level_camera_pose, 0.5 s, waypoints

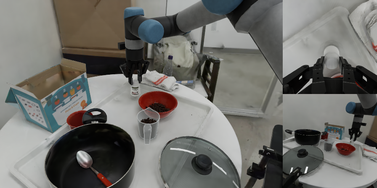R -28 446 796, 0 100 -1, 90 0 43, 31. Camera 544, 0 55 84, 100 0 0
R493611449500600499590500543031

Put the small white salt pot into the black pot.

R493599450500600500590500543000
